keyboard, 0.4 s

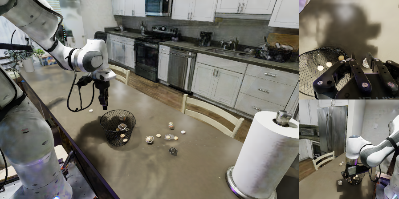R -224 463 777, 3 100 -1, -7 1 100, 31. Camera 590, 2 47 88, 100 -4 0

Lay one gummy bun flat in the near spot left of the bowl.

> d42 f5 s40 j1
